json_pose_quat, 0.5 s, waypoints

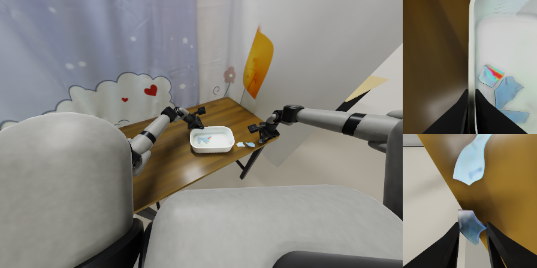R 489 -312 44, -2 0 -100, 100 0 -2, 29. L 586 41 66, 1 -71 -71, -100 -1 0, 7. Base. Camera 66 56 549, 69 -1 -72, -3 -100 -1
{"right": {"position": [0.489, -0.312, 0.044], "rotation": [0.007, -0.706, -0.708, 0.009], "gripper": 0.029}, "left": {"position": [0.586, 0.041, 0.066], "rotation": [0.268, 0.657, -0.650, 0.272], "gripper": 0.007}, "base": [0.000, 0.000, 0.000]}

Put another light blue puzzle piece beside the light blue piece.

{"right": {"position": [0.489, -0.312, 0.026], "gripper": 0.024}, "left": {"rotation": [0.268, 0.657, -0.650, 0.271], "gripper": 0.003}, "base": [0.000, 0.000, -0.001]}
